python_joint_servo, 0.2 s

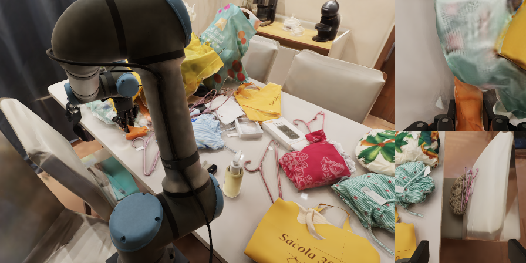R joints -73 -54 -111 -79 84 16, 369 -352 419, 47 2 -88, 1 -100 -2, 88. L joints -15 -113 -109 -49 90 -31, 275 797 20, 0 1 -100, 96 26 0, 31. Camera -119 -4 707, 55 54 -64, 70 -71 1
right.servo_j([-1.265, -0.943, -1.930, -1.383, 1.469, 0.271])
right.gripper.move(0.088)
left.servo_j([-0.270, -1.975, -1.907, -0.855, 1.570, -0.537])
left.gripper.move(0.031)

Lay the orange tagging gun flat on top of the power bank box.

left.servo_j([-0.272, -1.946, -1.918, -0.874, 1.570, -0.537])
left.gripper.move(0.000)
